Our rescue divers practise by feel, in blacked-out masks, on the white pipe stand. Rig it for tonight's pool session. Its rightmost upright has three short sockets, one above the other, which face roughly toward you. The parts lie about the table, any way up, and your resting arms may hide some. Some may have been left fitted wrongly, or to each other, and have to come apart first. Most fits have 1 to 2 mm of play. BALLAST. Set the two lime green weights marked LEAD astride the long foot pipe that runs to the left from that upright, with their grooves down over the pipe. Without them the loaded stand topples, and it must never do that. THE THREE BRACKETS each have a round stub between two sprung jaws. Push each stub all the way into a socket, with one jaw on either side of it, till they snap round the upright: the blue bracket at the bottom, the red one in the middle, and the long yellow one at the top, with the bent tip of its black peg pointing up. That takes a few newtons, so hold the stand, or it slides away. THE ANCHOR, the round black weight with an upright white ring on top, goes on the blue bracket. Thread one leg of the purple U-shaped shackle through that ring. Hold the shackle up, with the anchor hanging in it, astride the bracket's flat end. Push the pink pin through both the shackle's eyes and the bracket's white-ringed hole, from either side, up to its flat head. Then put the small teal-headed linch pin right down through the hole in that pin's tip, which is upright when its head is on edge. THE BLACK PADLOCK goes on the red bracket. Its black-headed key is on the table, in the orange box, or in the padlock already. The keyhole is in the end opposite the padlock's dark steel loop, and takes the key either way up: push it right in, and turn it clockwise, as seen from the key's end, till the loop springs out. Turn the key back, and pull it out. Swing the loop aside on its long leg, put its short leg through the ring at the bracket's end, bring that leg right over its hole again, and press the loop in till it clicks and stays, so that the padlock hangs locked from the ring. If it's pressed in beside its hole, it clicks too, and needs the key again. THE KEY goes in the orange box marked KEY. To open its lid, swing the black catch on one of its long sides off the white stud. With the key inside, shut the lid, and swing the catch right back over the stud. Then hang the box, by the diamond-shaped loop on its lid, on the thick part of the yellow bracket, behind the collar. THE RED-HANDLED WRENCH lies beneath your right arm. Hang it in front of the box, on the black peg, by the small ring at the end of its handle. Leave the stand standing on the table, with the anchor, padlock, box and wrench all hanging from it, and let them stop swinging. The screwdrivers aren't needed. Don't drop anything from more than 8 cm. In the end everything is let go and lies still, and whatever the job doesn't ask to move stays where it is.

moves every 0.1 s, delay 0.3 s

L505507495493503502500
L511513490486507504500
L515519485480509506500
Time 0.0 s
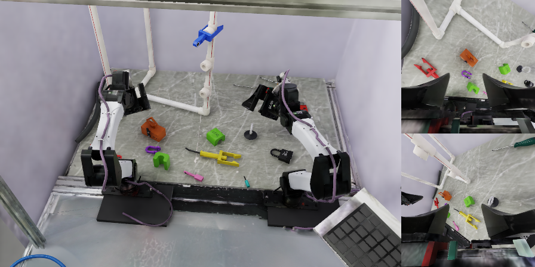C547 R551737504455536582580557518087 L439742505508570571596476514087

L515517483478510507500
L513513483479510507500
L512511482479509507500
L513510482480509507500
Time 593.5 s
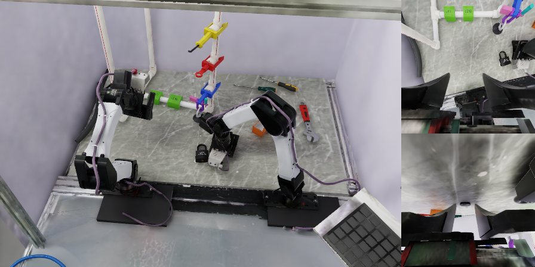C547 R529791506510594534405499531040 L445737497524572565594498467087

R499499500500500501476
R500499501500500500476
hold
hold
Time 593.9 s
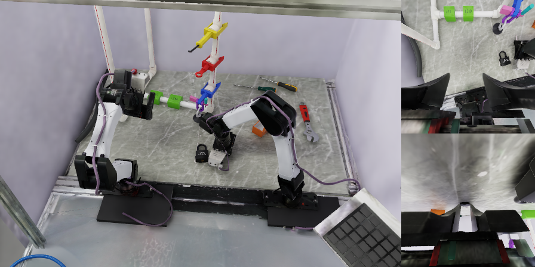C547 R529791506510594534405499531026 L445737497524572565594498467087

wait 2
R499484500500500501490 L500500500500500500495
R499469500500501502490 L500500500500500500495
R498466501
R498460505500505510490
R499461507500509516490
R501466508498513521490
R500470509498515524490
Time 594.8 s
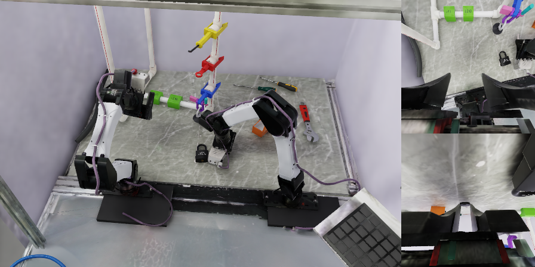C547 R528785506509594534405498531026 L445737497524572565594498467082

R496472508497515527490
R493473508497515528490
R492473508498515529490
R489471509499515530490
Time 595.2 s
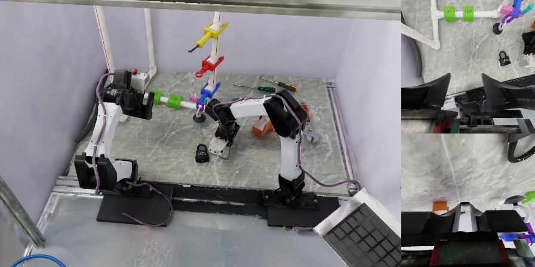C547 R532778510499595532411484544026 L445737497524572565594498467082

R488470511500515530490
R488471511499515531490
R488471511499515531490
R488471511499514531490
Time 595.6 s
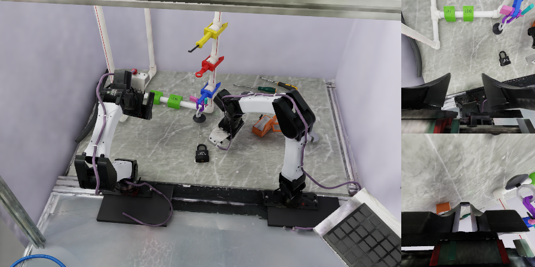C547 R533773512484594532424468557026 L445737497524572565594498467082

R488470510500514531490
R488470510500514531490
R488470510500514531490
R489472509499514531490
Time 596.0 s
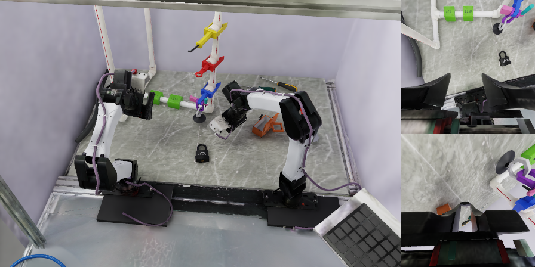C547 R534767516469589534443454568026 L445737497524572565594498467082

R489473508499513531490
R489472509499513532490
R489470509500513532490 L509502495498500500500
R489468510501513532490 L518504490495499500500
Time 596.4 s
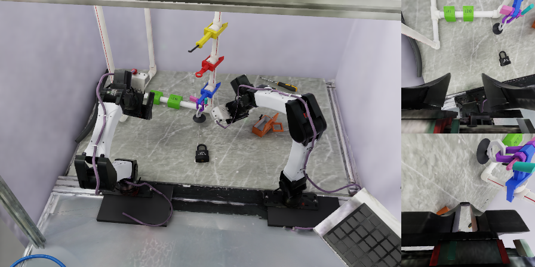C547 R534762520456581540465444575026 L445737497524572565594498467082

R488466510501513532490 L525505486493498500500
R489465511501513532490 L524506485491495500500
R489464512501513532490 L521505486490491500500
R490464512502513532490 L522504488489490500500
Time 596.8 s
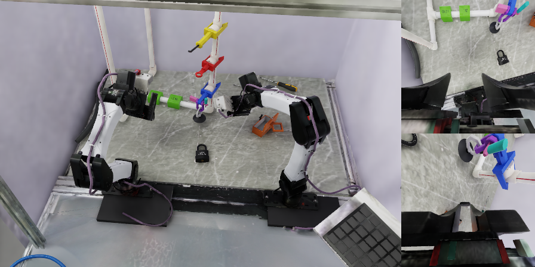C547 R535757522446570546491440580026 L451738494528573563592497462082

R490464511502512532490 L527503488488489501500
R490463511503512532490 L531503488488488501500
R490466508503508525490 L521501492491488501500
R491466508504507523490 L521503493491487502500
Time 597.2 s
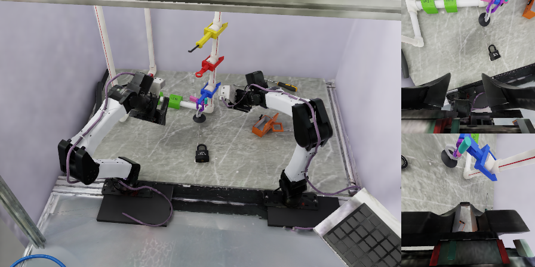C547 R536753526440558555517443580026 L461741489528579554592493462082

R491466507504506523490 L522504493490486502500
R493468507504507522490 L528504493489488502500
R494467507504507523490 L532510492486489503500
R495465508505508524490 L531514492485487504500
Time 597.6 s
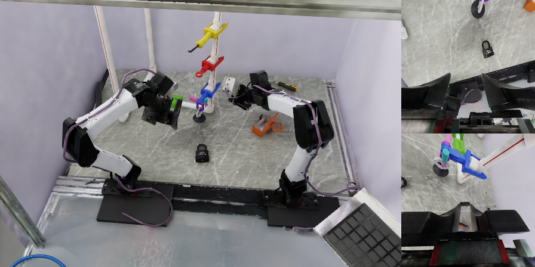C547 R535749529437548561536448578026 L471743486524586545594491468082

R495466507505507522490 L527512492486488504500
R496464508505508523490 L530515491485488505500
R497462509505509524490 L530517490483487505500
R498464508506509522490 L525514492485488504500
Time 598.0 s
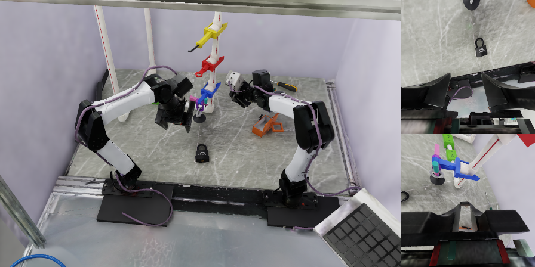C547 R535746531437540567551456574026 L483749484517593534597491476082

R499469506506507517490 L524519491483488505500
R499473503506504512490 L524521491482487506500
R499475501507502508490 L519516492485489505500
R499478500507501506490 L518523492485490505500
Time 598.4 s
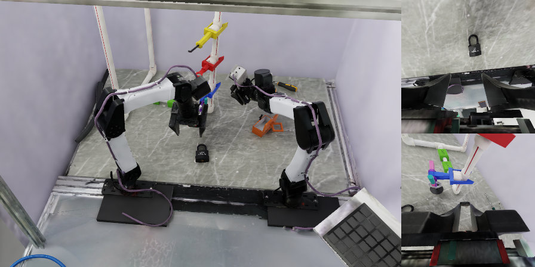C547 R535742533438531572563465569026 L493755483510597521599493486082

R499479500507500506490 L515525491485490505500
R499480500507500505490 L517524493486490504500
R499481500506500505490 L512525495490492503500
R499485501505499503490 L506522496494495502500
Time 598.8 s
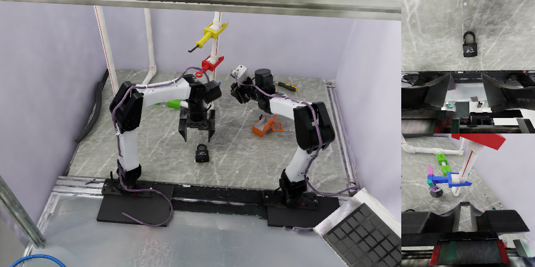C547 R535741533438529573565467568026 L499763482504600508600496496082

R499492501503499502490 L503517497497497500500
L498518496498498501500
R498503499 L495520495497498503500
R498504499 L495518495497498503500
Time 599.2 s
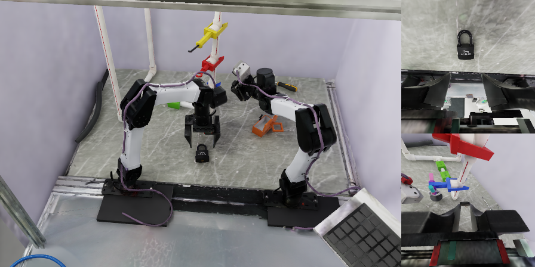C547 R535735533438522575567465565026 L504770482503600501600497501082

R498504499 L495516495497498503500
R498504499 L495515495497498503500
R499504499 L494515495497498504500
R500504500 L494515495497498504500
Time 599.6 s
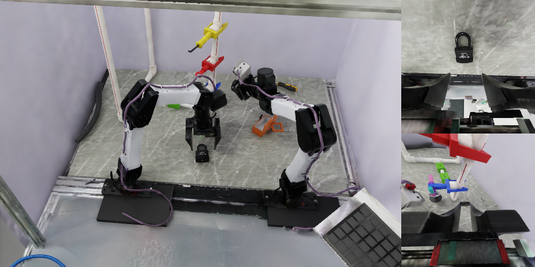C547 R535735533437521575567466566026 L504774482504600501600496501082

R500504500 L493513494497499504500
R500504500 L492509494497499504500
R500504500 L492506494497499504500
R500504500 L492505494497499504500
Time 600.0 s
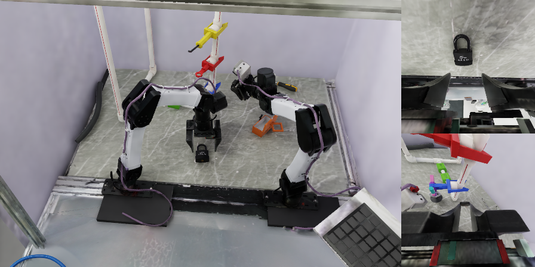C547 R535735533437521575567466566026 L504777482504600501600496502082

R500503500 L492505494497499504500
R500504500 L492505494497499504500
R500503500 L492505494497499504500
R500503500 L494504495498499503500
R500503500 L496502497
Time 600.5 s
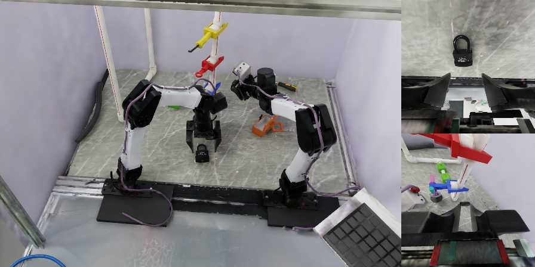C547 R535735533437521575567466566026 L504778482504600501600496502082

R500503500 L497500498
L498499499
L498499499
L498499499
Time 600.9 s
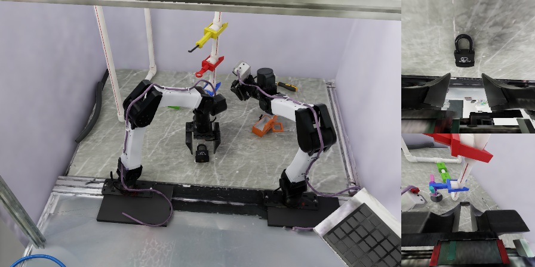C547 R535736533437522574567466566026 L504779481502600499600498503082

hold
hold
hold
hold
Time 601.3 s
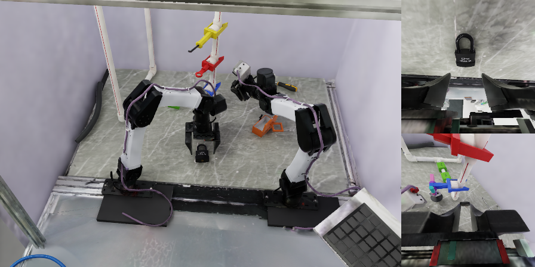C547 R535736533437522574567466567026 L503779481502600499600498503082

L500510500
L500519500
L500522500
L504522503
L508519506502500497500
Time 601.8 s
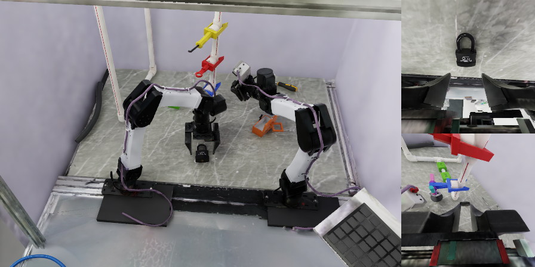C547 R535736533437522574566466567026 L502780480500600498600500503082

L509516506502500497500
L508512506502500497500
L507511505502500497500
L506511505502500497500
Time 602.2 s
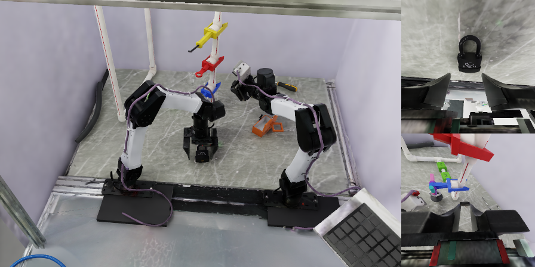C547 R535736533437522574566466567026 L501786479499600497600501503082

L506512504502500497500
L506512504
L506511504
L507508505
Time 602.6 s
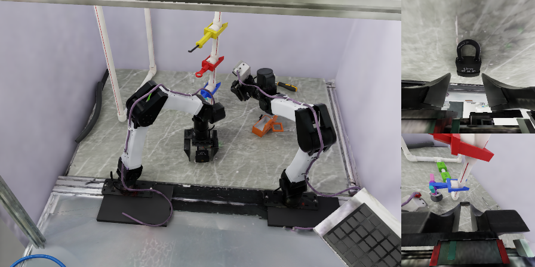C547 R535736533437522574566466567026 L501789479499600497600501503082

L507506504
L506504504
L505503504
L504503503
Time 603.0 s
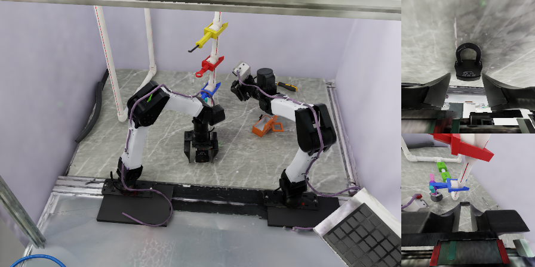C547 R535736533437522574566466567026 L501791480500600498600500503082

L505502503
L504502503
L503502502
L502501501
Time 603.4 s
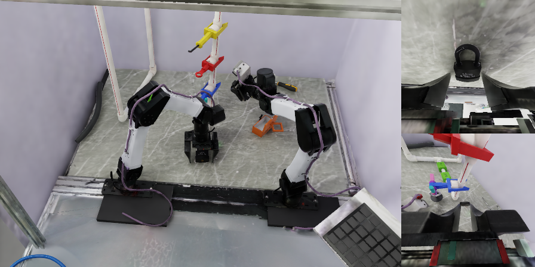C547 R535736533437522574566466567026 L502791480501600498600499503082

hold
hold
hold
L499499500500500501460
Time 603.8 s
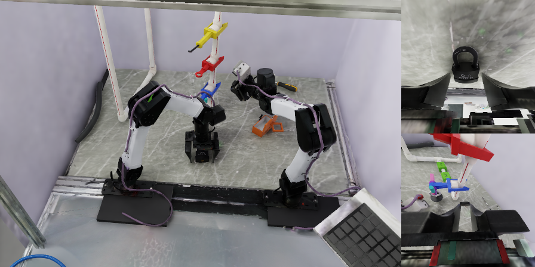C547 R535736533437522574566466567026 L502792480501600499600499503082

L499499500500500501460
L500499500500500501460
L500500501500500500460
L500500501500500500460
L500500501500500500460
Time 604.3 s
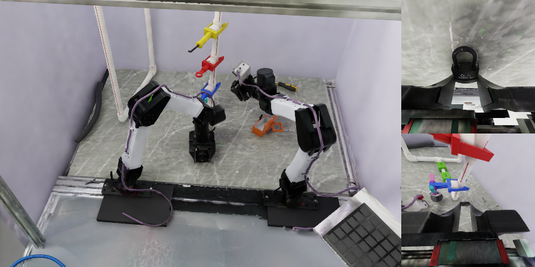C547 R535736533437522574566466567026 L503792480502600499600498503053

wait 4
L500484500
L500469500
L500466500
L502453501
L502445501
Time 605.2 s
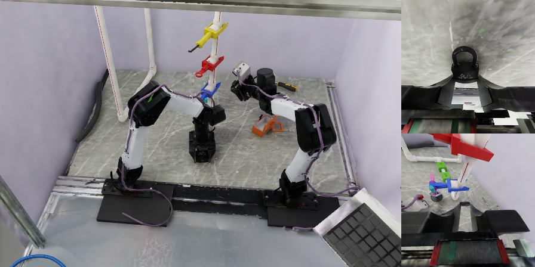C547 R535736533437522574566466567026 L502791480500600498600500503053

L501439500502500497490
L500433500502500496490
L498431498502500496490
L495430497
